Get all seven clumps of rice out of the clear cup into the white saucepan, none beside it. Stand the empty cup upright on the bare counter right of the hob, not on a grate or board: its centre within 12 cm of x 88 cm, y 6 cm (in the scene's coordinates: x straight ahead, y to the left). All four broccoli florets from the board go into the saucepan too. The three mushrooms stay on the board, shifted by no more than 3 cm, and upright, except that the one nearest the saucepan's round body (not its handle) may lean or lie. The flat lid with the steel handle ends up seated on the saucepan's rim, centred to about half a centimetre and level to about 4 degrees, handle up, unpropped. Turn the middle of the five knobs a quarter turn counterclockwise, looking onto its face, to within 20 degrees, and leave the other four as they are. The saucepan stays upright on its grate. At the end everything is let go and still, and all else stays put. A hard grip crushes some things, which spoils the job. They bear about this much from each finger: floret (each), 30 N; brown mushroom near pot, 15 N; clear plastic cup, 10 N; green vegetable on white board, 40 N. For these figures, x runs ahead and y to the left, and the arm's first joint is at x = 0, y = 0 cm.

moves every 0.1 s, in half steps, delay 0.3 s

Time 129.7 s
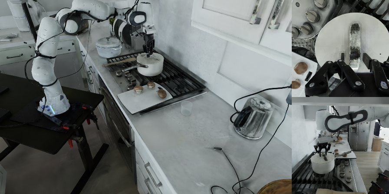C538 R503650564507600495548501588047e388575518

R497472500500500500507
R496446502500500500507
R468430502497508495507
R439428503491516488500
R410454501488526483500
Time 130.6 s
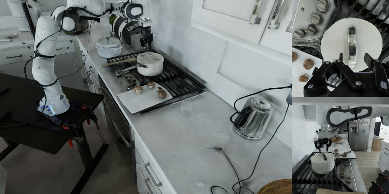C538 R496639566512599489555503584054e381570518

R391524480490530477500
R390524482490530477500
R386524484490530477500
R394524486492526478500
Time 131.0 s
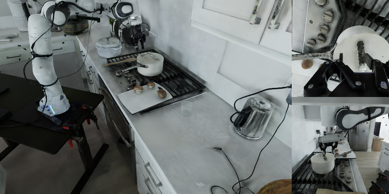C538 R484640566517596479565505575054e371565516

R398536481491526475500
R400548475490528474500
R414550473490526477500
R435564466493522479500
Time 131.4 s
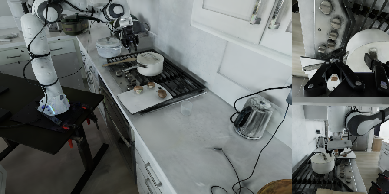C538 R470643565522592468577504564054e361560514

R457576458494520482500
R472576458497516485500
R489584456500512487500
R501588457501510488500
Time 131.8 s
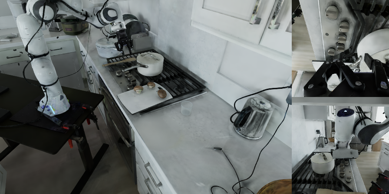C538 R462649562526587459584501554054e356559513

R508584461502508491500
R514590460503506492500
R514590463502506494500
R508574471504504495500
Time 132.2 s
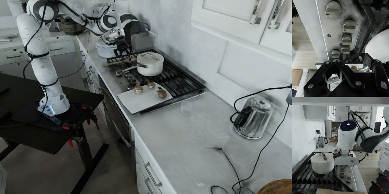C538 R461659555527584454587498549054e357559513

R505568474505502497500
R503560480505500497500
R502554481505500497500
R498546486507500498500
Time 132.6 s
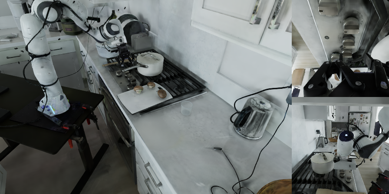C538 R464670550527583451589498546054e362561514

R496542489507500498500
R495538491507500498500
R495536491507500498500
R493532492507500498500
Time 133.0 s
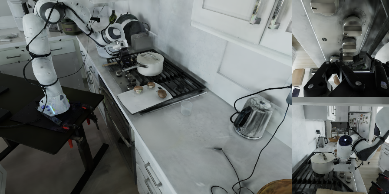C538 R467675547528583451589498546054e365562515

R493532492507500498500
R491532493508500496500
R491534493508500496500
R489530494507500498500
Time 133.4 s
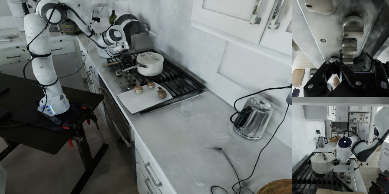C538 R468678545528582451589498546054e367563516

R488526496508500499500
R486526499508500499500
R486526499508500499500
R486526499508500499500
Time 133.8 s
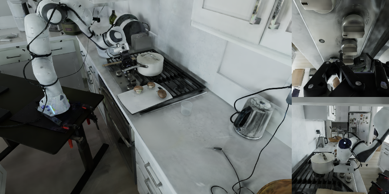C538 R469680544528582451589497546054e367563516

R486526499508500499500
R486526499508500499500
R486526499507500501500
R484526500507500501500
R484526500507498501500
R484526500507498501500
